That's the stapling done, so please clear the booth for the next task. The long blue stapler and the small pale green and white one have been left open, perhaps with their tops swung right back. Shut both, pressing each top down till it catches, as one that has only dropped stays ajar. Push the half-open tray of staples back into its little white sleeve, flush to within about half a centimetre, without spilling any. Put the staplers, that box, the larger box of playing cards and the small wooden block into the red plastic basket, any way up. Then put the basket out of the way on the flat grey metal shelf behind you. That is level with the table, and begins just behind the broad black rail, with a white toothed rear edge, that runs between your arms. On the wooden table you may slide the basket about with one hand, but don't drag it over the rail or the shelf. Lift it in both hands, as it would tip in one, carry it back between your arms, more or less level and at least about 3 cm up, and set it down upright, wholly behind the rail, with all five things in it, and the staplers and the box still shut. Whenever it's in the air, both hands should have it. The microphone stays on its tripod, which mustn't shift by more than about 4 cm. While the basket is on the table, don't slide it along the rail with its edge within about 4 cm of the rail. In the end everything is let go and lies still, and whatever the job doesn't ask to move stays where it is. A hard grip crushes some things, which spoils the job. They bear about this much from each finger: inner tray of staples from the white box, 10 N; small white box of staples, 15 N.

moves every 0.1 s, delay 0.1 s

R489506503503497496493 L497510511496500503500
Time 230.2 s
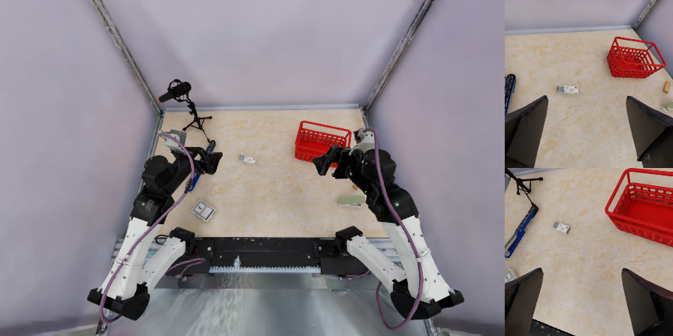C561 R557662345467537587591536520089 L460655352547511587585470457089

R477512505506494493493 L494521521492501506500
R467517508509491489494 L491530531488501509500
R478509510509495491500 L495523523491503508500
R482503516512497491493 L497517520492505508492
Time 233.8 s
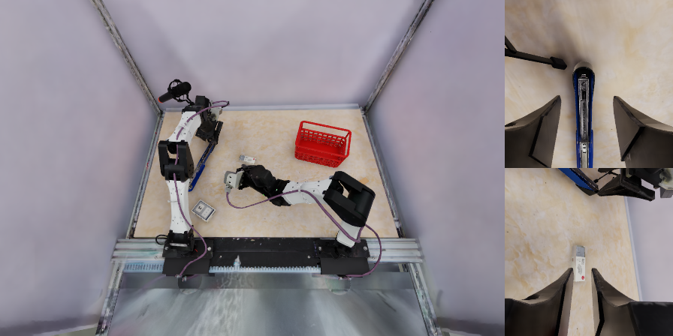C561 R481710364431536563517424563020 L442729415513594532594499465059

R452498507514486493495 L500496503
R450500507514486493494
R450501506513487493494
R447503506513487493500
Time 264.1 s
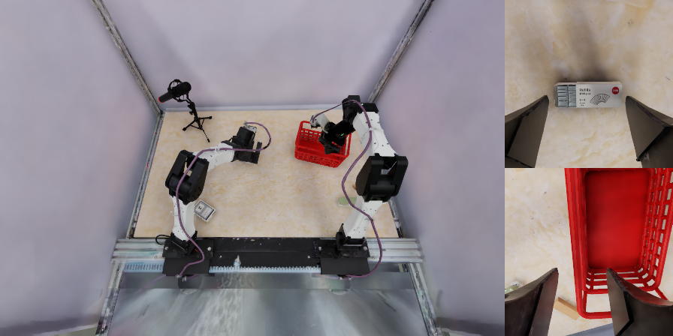C561 R573703385457589517532498595055 L487735394519581556595499470087

R487493499499496502500
R489493496499497502500
R490492496499498502500
R490492496499498502500
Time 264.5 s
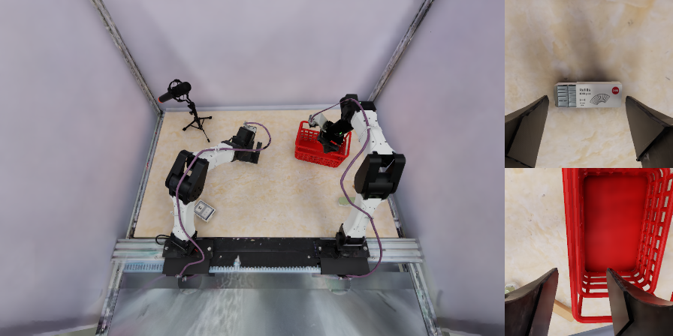C561 R572704386457589516530498595055 L487735394519581556595499470087

R490492496499498502500
R490492497499498502500
R493494498
R497498499
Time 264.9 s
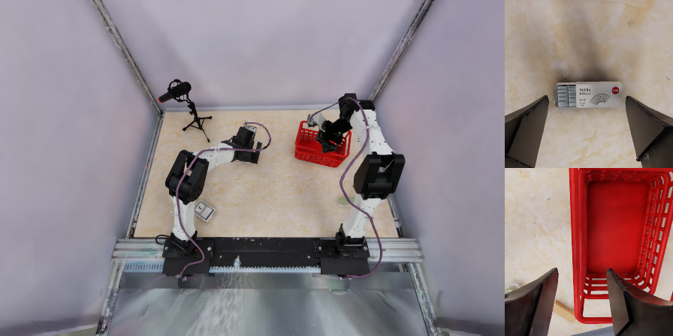C561 R570702385456588515528498596055 L487735394519581556595499470087

hold
R501502500
R501502501
hold
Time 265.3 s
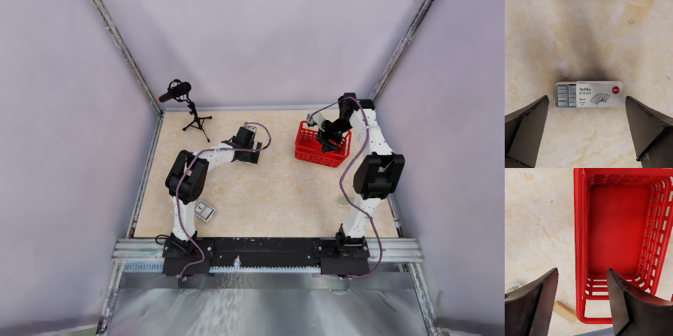C561 R569701385455588514528499596055 L487735394519581556595499470087

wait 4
L501503501
L501506501
L501509501
L502513501
R499510498501501503495 L502515501
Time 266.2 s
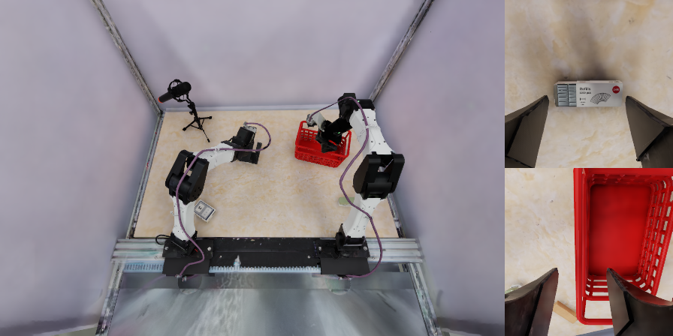C561 R569702385455588514528499596055 L487735394518581556595499470087

R497521496502501507495 L503517503
R496528495502501508495 L503515503
R495524497504501508495 L503514503
R498512505508501505495 L502512502
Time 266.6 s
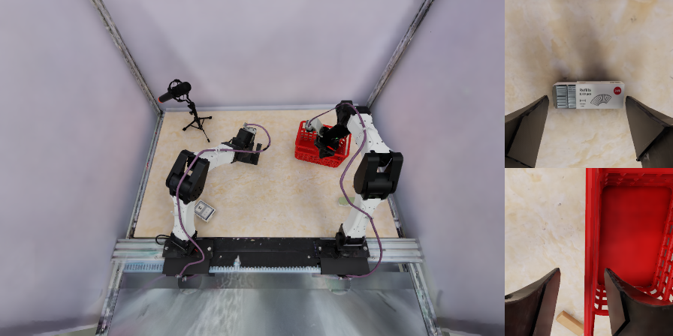C561 R568710382451587509528505596049 L487737394519581556595499470087

R499505507509501504495 L503510502
R500499507508501502495 L502510502
R500496505506501502495 L502509501
R501494503505501501495 L501506500500500500495
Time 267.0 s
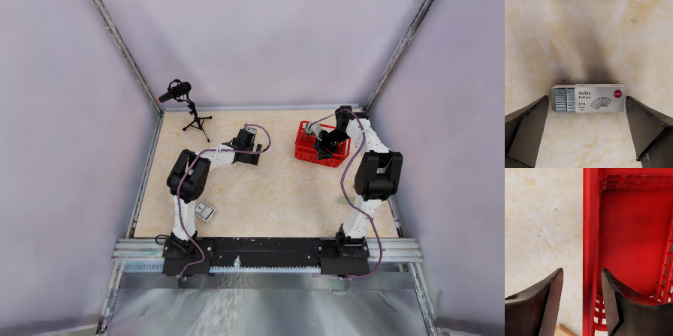C561 R567714383449585512528503596042 L487739394519581556595499470087

R501495501504500501495 L501502500500500500495
R501495500503501501495 L501499501500500500495
R501495499503501501495 L501499501500500500495
R501495499502501501495 L500499501500500500495
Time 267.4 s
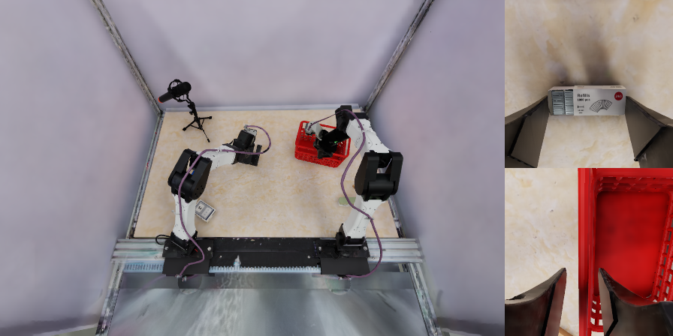C561 R567714384449585514528501596035 L487740394519581556595499469082

R501495499502500501495 L500499501500500500495
R501498500501500501495 L500499501500500500495
R500501500500500500495 L500498501500500500495
R500502500499500500495 L500498501500500500495
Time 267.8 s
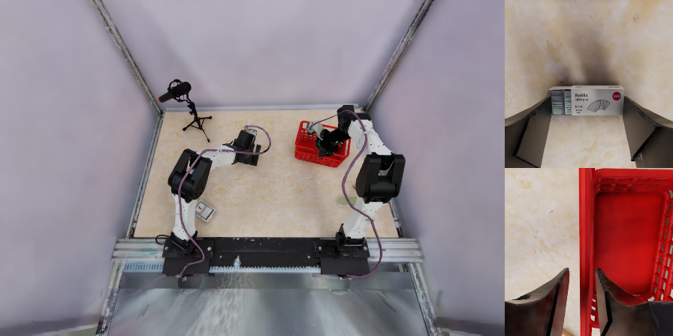C561 R568712383448584516529499596029 L487740394519581556595499469076

R500502500499500500495 L500499501500500500495
R500501500500500500495
R500501500500500500495
R500501500500500500495
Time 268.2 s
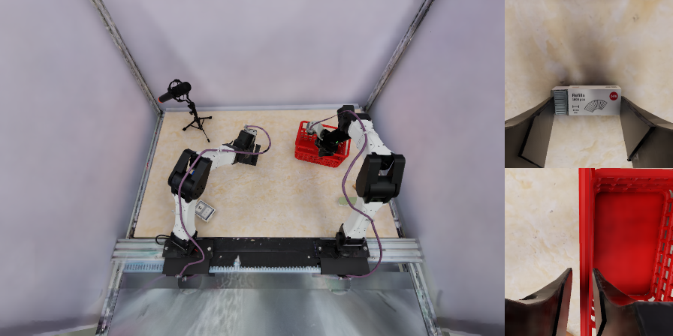C561 R568713383448584516529499596022 L487740394519581556595499469071

R500501499499500500495
R500501499499500500495
R500501499499500500495
R500501499499500500495
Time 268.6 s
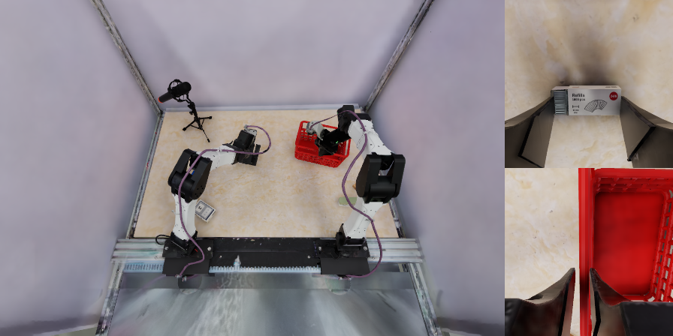C561 R568713384448584516529499596015 L487740394519581556595499469071

hold
hold
R500501498
R500501498
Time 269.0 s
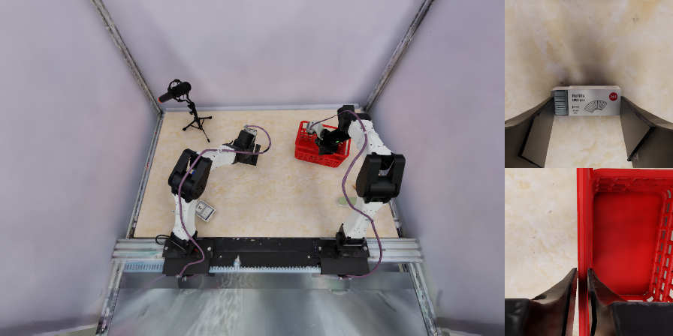C561 R568713384448584517529499596012 L487740394519581556595499469071

R500501499
L500499500500500500495
L500499500500500500495
L500499500500500500495
L500500500500500500495
L500500500500500500495
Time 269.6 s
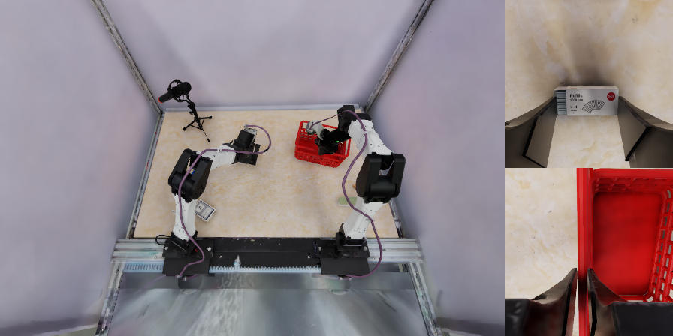C561 R568713384448584517529499596012 L487740394519581556595499469066

L500500500500500500495
hold
hold
hold
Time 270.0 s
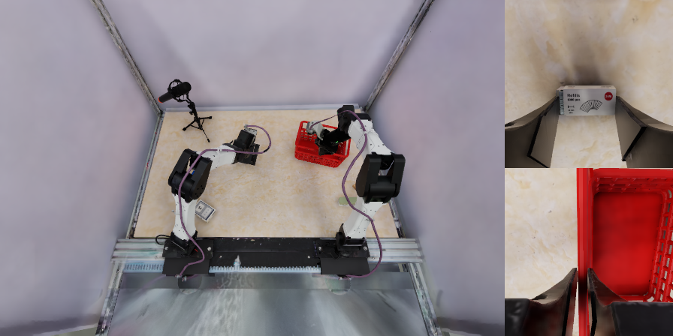C561 R568713384448584517529499596012 L487740394519581556595499469061

hold
hold
L500500500500500500495
L500500500500500500495
L500500500500500500495
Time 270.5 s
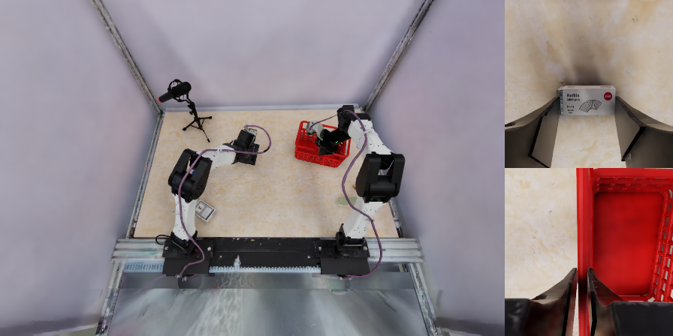C561 R568713384448584516529499596012 L487740394519581556595499469058

L500500500500500500495
L500500500500500500495
hold
hold
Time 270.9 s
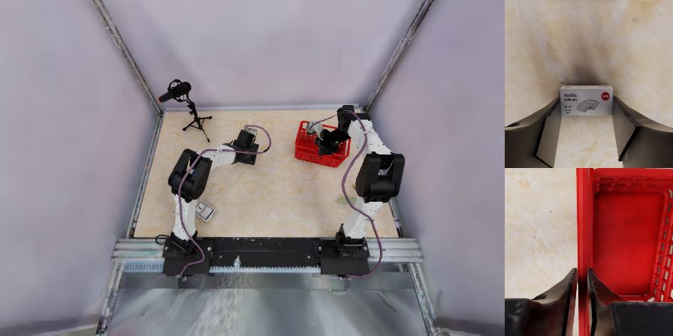C561 R568713384448584516529499596012 L487740394519581556595499469054

hold
R493499490501504500500
R487500481501509500500
R478500470500515500500
R472499461499518499500
R472498467499518499500
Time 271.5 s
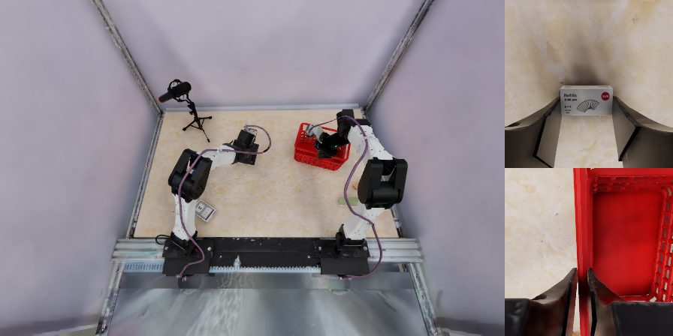C561 R565713378448583520535499594012 L487740394519581556595499469054

R472499472501520499500 L499485500
R472500476501522499500 L499470500
R471502478502523498500 L498458500
R467501477502524499500 L488451499502498499500
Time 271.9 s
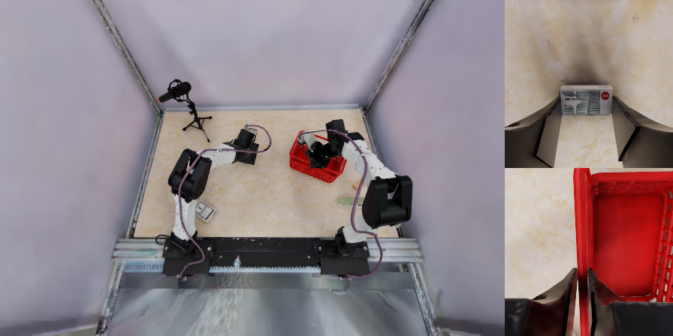C561 R556712367452584525548501588012 L487738394518582554595500469054

R465501478502526499500 L477447497503496499500
R467500482503526500500 L470448496503496499500
R464500485503527500500 L461453496502495499500
R464500488504528501500 L457460495501495499500
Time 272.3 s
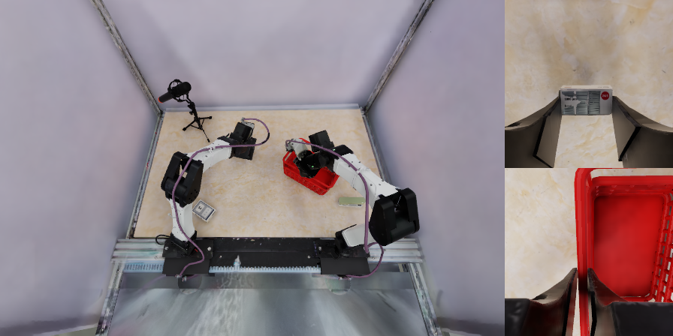C561 R544713357459586531562501579012 L483727394517581556596499472054

R463500490505528501500 L457466493501496500500
R461500492505528502500 L458468490501496500500
R460499494505529502500 L458469488500497501500
R459498497506529503500 L458473486499497501500
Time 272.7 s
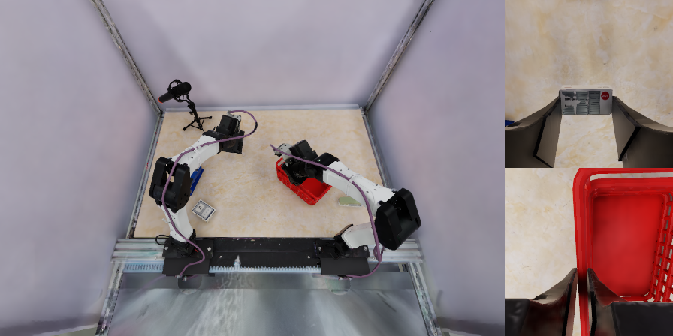C561 R533713350468587537575499566012 L471716395513580558598499479054

R455497502507529503500 L457474485499497501500
R451494505507529504500 L457474486499497501500
R451494505507528504500 L459473486499498501500
R450493507507528505500 L459472487500498500500
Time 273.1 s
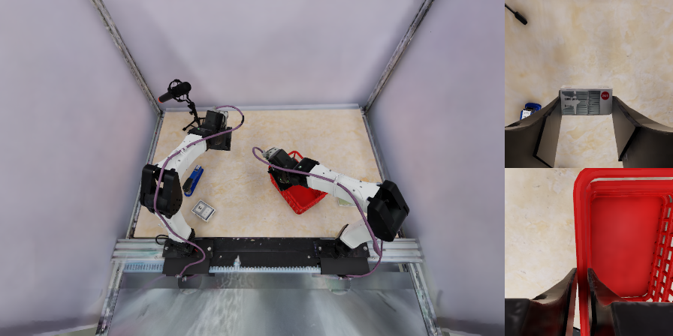C561 R521715346479588542586497550012 L459709393510581558599499485054

R450492509508528505500 L460469488500498500500
R451491510509527505500 L462466490501498500500
R450492512509527505500 L475470493
R450492513509527505500 L488477494503501500500
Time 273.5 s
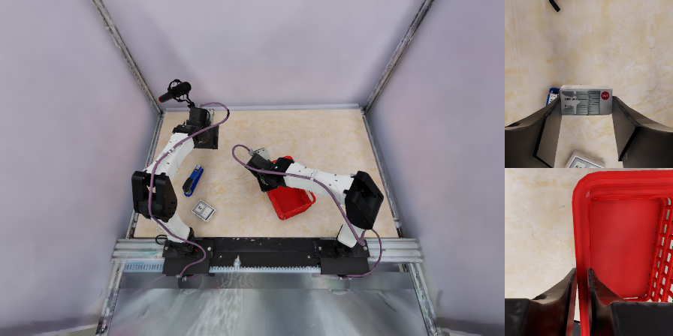C561 R507715346489588546595495532012 L446703391506582557600499490054

R451492514509526505500 L497486494503503500500
R451492517509526505500 L500490495502503499500
R452492517509526504500 L500490496503502499500
R455492518509525503500 L500489497503502499500
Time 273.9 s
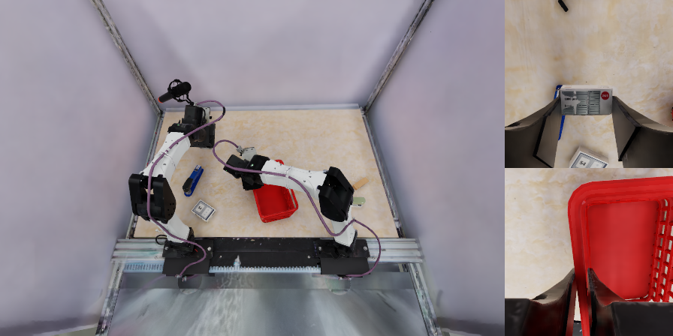C561 R493715348498588547599495513012 L444701390506582557600499490054

R469493515509519503500 L499490497503501500500
R485493510509513502500 L499494498
R498494506509508501500
R500483507509506501528 L499505499
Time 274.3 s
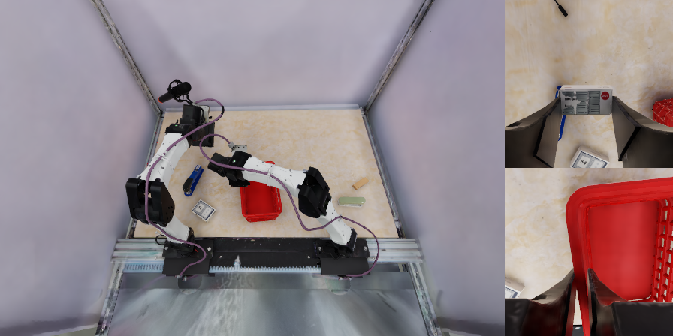C561 R483715350504588547600497498013 L444697390508580560599499489054

R499475507509505501527 L499506499
R498470508509504501520 L499506499
R498472509509503500500 L499506499
R500480508509502498500 L499505499
